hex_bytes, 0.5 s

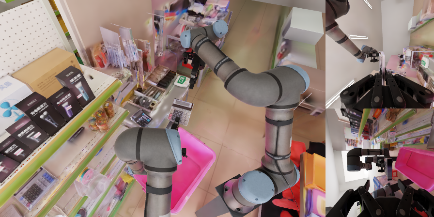R 147 614 622, -33 47 -82, 17 88 44, 88. L 78 726 485, 32 -36 88, 12 93 34, 10. Camera 1186, 0 79 61, 100 0 0

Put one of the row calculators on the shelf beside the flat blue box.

7FE80280180080080001309F79B7626742E17FBFFF
